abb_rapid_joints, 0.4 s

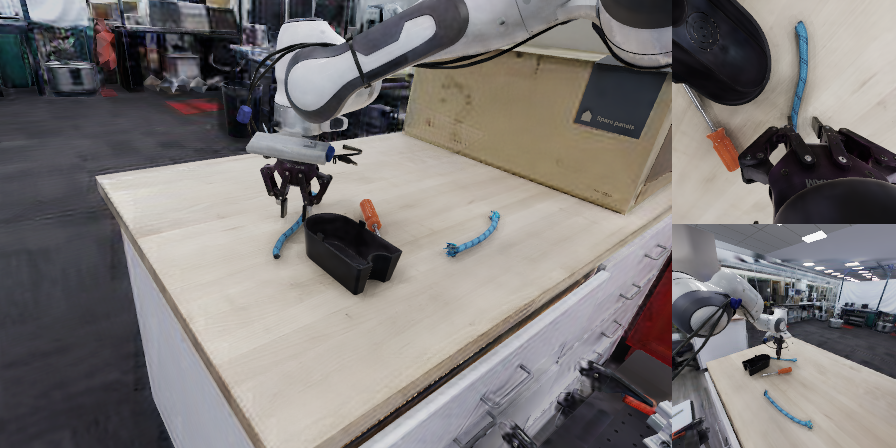R joints -5 49 25 -79 -21 122 72, 715 171 22, 0 0 -100, 76 65 0, 41. Camera 103 558 390, 69 -56 -47, -59 -80 9
MoveAbsJ [-4.7,48.6,24.8,-78.9,-21.5,122.2,72.3], vmax, fine, tool0;
g_MoveTo 40.6;

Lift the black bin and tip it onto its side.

MoveAbsJ [-8.2,45.7,31.4,-76.2,-17.3,107.5,56.8], vmax, fine, tool0;
g_MoveTo 40.1;
